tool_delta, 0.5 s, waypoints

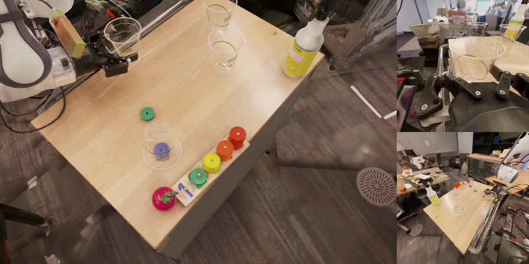R -183 551 546, 76 24 61, 62 2 -78, 86. Camera 601, 1 89 45, 100 -1 0

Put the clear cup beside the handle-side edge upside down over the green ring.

R498500505499495498499
